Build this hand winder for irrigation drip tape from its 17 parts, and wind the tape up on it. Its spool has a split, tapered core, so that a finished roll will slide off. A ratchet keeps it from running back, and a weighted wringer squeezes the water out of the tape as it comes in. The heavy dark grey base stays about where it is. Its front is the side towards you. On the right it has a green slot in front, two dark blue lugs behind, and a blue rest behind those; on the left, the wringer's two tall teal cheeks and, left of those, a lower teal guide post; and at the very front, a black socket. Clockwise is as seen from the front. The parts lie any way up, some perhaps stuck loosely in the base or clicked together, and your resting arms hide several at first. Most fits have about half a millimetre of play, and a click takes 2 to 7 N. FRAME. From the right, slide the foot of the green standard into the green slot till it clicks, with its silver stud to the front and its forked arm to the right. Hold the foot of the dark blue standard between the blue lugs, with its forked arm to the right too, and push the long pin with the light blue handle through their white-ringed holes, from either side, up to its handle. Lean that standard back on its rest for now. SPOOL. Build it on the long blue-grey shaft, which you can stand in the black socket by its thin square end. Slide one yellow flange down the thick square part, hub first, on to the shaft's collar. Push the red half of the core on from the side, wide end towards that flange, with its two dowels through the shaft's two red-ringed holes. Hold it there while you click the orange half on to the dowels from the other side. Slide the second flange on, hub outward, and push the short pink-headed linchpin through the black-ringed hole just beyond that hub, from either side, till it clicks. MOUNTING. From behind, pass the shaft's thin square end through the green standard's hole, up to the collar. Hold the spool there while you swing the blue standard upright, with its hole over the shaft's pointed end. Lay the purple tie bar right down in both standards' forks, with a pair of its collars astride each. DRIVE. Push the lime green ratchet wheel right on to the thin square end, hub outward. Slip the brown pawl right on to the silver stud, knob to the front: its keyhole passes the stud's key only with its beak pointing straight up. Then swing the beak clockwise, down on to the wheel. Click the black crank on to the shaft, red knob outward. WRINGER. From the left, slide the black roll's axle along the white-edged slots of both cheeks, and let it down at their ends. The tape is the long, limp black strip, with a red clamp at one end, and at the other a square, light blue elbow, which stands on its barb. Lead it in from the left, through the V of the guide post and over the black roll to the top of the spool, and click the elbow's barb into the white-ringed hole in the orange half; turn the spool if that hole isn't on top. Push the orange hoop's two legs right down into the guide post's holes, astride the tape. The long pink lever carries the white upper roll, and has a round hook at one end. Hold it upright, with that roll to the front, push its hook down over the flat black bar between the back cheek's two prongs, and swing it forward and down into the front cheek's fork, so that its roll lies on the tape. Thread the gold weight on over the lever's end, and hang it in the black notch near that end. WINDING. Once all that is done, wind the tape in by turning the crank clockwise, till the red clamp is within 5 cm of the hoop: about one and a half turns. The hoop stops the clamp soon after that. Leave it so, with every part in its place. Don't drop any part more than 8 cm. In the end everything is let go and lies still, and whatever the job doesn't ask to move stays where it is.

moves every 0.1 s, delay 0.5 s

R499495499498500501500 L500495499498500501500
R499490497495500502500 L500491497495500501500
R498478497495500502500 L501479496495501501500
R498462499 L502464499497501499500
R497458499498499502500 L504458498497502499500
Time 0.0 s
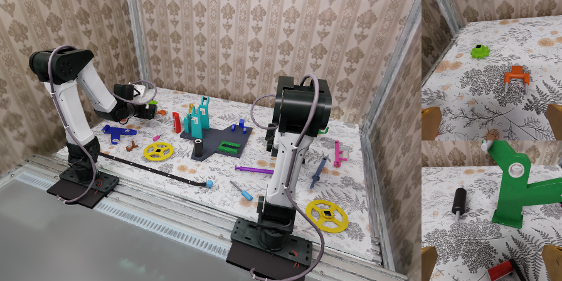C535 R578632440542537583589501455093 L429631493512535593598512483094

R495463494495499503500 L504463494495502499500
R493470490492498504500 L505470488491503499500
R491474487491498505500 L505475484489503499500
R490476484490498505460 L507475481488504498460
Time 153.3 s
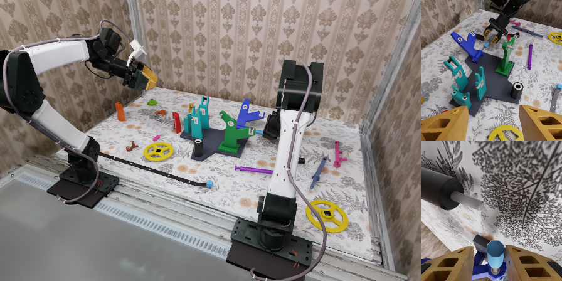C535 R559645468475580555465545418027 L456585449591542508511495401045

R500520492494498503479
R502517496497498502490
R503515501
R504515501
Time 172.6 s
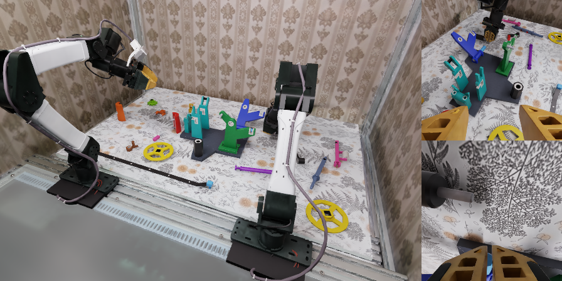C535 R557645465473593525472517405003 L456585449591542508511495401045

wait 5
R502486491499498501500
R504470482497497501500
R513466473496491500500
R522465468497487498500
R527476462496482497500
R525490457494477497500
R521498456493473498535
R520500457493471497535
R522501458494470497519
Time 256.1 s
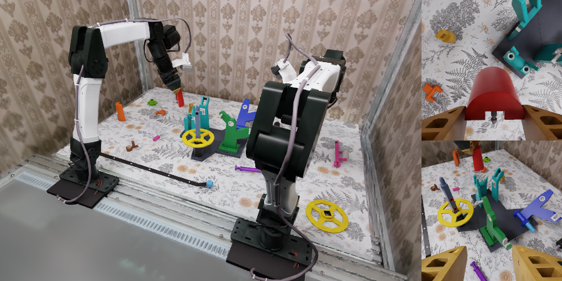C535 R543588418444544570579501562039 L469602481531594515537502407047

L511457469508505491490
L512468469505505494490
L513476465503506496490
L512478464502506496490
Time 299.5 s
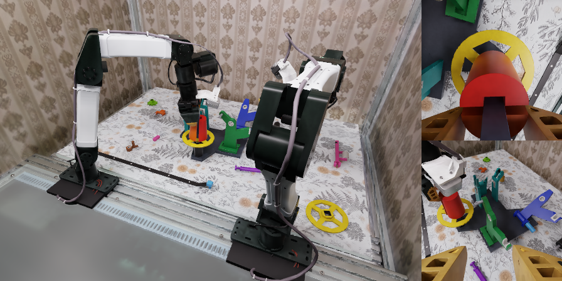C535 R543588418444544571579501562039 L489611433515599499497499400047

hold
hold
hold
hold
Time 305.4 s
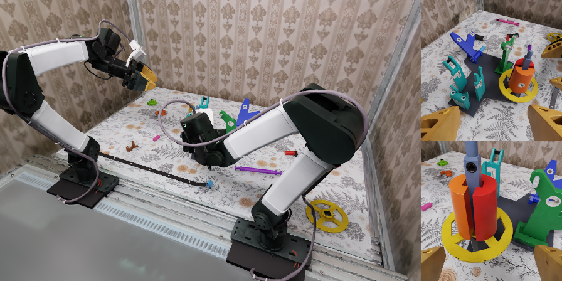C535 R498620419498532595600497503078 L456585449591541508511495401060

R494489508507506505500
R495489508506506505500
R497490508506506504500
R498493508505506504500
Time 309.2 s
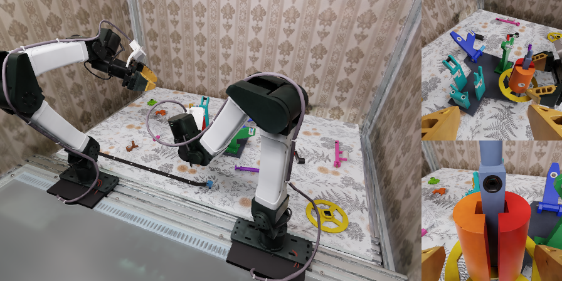C535 R492622433507524597599505491078 L456585449591541508511495401060

R501507508498498497500
R501504507499498498500
R499502505499497499500
R498502504499497499500
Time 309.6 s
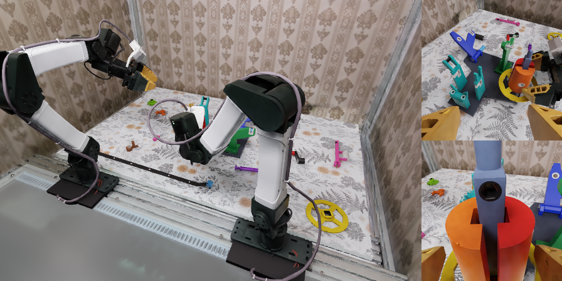C535 R493622436507524597599506491078 L456585449591541508511495401060

R498502503499497498500
R499502503499497498500
R499502503499497498500
R499502502
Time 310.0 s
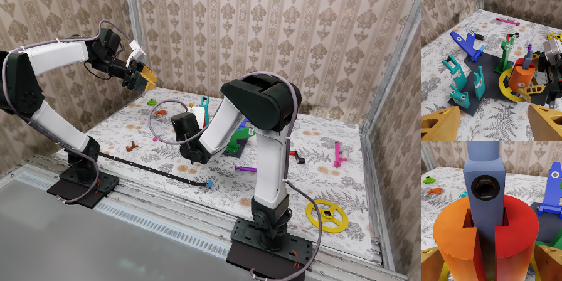C535 R493624437508524597599504490078 L456585449591541508511495401060

R498501501
hold
hold
hold
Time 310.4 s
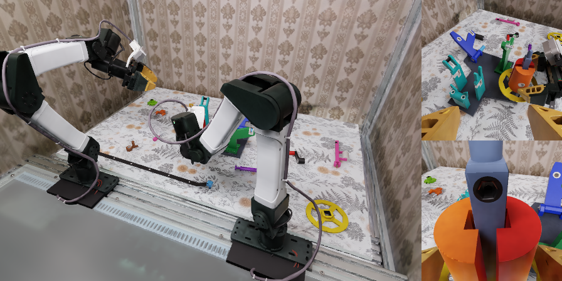C535 R493624438507525597600504491078 L456585449591541508511495401060

hold
R501498500501501501460
R501497500501501501460
R502498500501501501460
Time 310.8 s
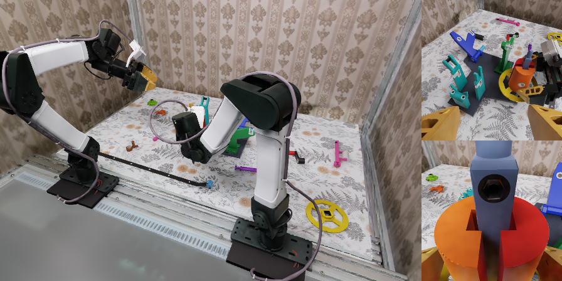C535 R493624438506525597600503493078 L456585449591541508511495401060

R501498500501500502460
R502499500500500502460
R502500500500501501460
R502500500
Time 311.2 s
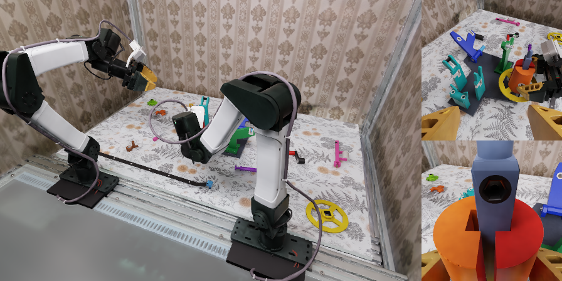C535 R493624438506525597600502493057 L456585449591541508511495401060

R502500500
R502500500
R502500500
R502500500
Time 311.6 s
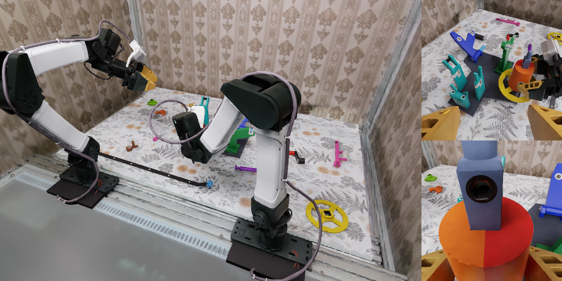C535 R493624438506525597600502493054 L456585449591541508511495401060

R502500500
R502500500
R502500500
R502500500
R502500500
R502500500500500501516
R502500499500500501516
R502500499500500501514
R499500498
R498500497
R498500498
R498501498
R499501498
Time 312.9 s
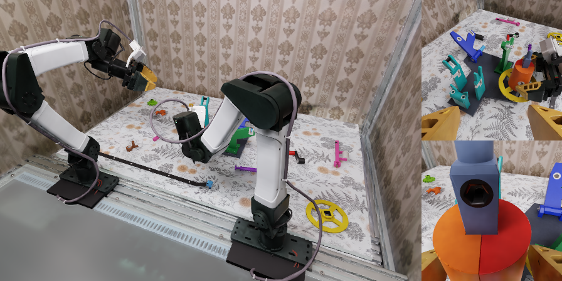C535 R494624439507525597600503492068 L456585449591541508511495401060

hold
hold
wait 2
R502497490500501499500
R504494481500502499500
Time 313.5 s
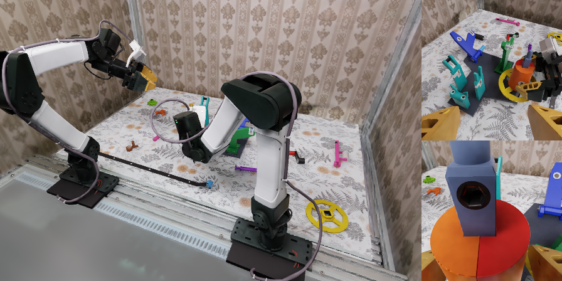C535 R494624439507525597600504492068 L456585449591541508511495401060

R504494482
R504494481499503498500
R505498482498504497500
R506502480497504496500
R506503485498504496500
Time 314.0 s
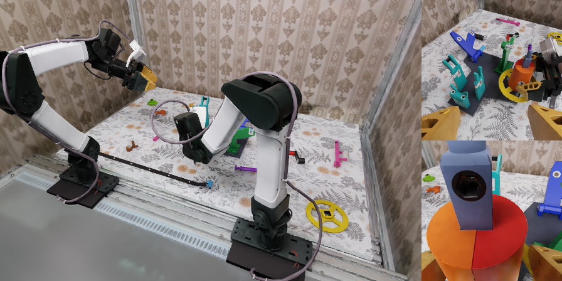C535 R494624438507525597600503492068 L456585449591541508511495401060

R506503487498503496500
R505503489498503496500
R503501488499502497500
R502500488499502497500
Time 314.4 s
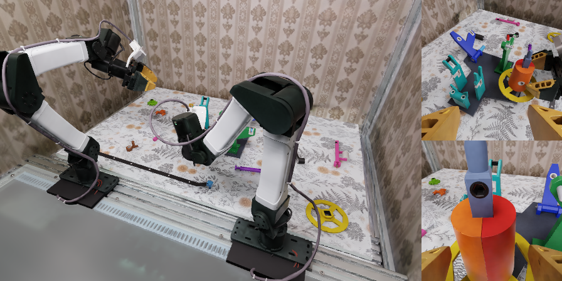C535 R494621433506524597600506493068 L456585449591541508511495401060

R502501488499501497500
R502501489499502497500
R504501491499502497500
R505502494499502496500
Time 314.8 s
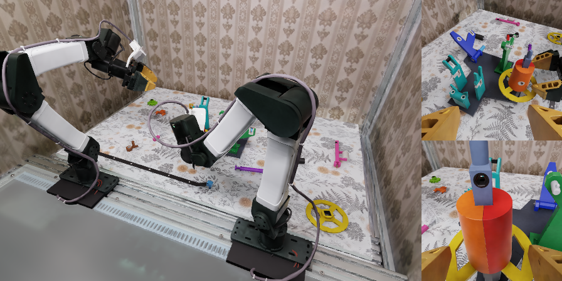C535 R493621429506524597600506493068 L456585449591541508511495401060

R506503495499503496500
R505503496499503496500
R505503496499502496500
R504503497499502496500
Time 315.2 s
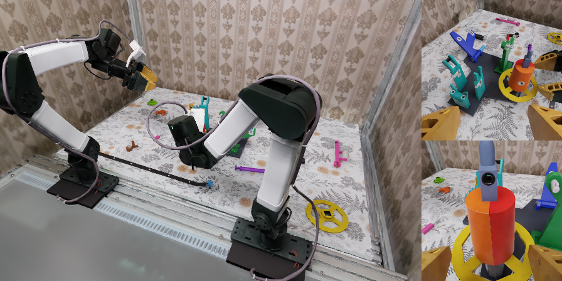C535 R492620427504524597600506494068 L456585449591541508511495401060

R504502497499502497500
R503501498
hold
hold
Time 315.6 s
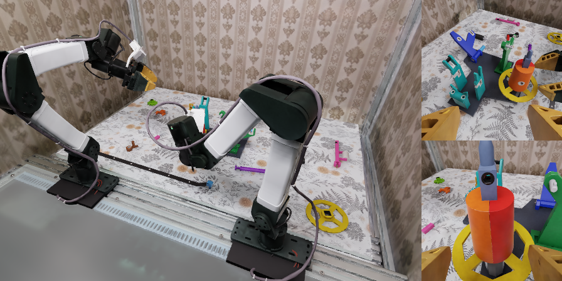C535 R492620426505524597600506493068 L456585449591541508511495401060

hold
hold
hold
R502498490499501499500
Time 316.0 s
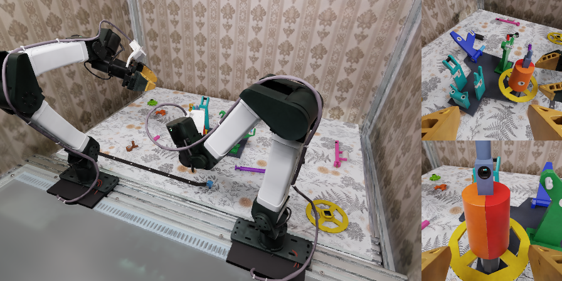C535 R494621425507525597600503492068 L456585449591541508511495401060

R505496479498503497500
R507495473497502497500
R510496473495502497500
R526498487493507497500
R538499499492511497500
